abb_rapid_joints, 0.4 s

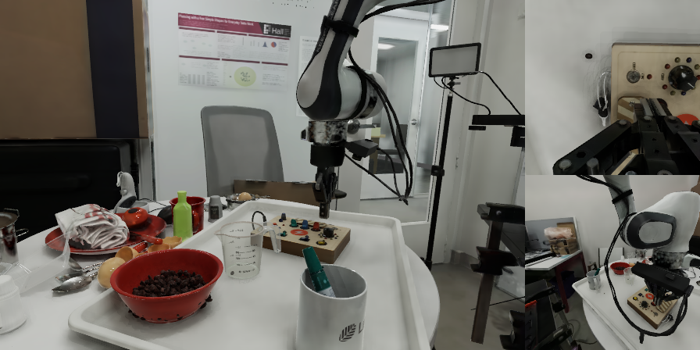R joints -5 40 -15 -121 24 158 -34, 510 -204 74, -2 1 -100, 7 100 1, 0. Camera 358 505 293, 40 -90 -18, -91 -41 2
MoveAbsJ [-5.0,40.1,-14.5,-121.2,24.1,158.4,-34.3], vmax, fine, tool0;
g_MoveTo 0.4;

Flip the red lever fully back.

MoveAbsJ [-6.1,42.7,-13.7,-119.3,25.0,160.4,-34.5], vmax, fine, tool0;
g_MoveTo 0.0;
